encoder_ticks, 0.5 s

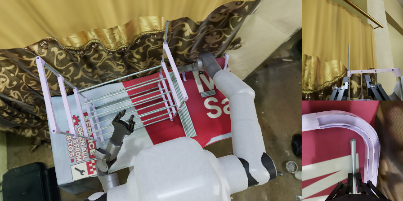R joints 62 22 -123 -26 27 11 34, 536 -375 17, 24 -18 -96, 97 -4 25, 6. L joints 41 3 -1 -120 -39 -32 -60, 272 96 462, 55 -55 63, -74 -67 7, 31. Camera 121 44 1231, 23 -6 -97, -25 -97 0
2751,2299,647,1747,2354,2172,2431,6,2519,2087,2041,681,1606,1682,1364,31

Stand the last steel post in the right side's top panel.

2965,2497,641,1378,2360,2273,2484,0,2519,2087,2041,681,1606,1682,1364,31
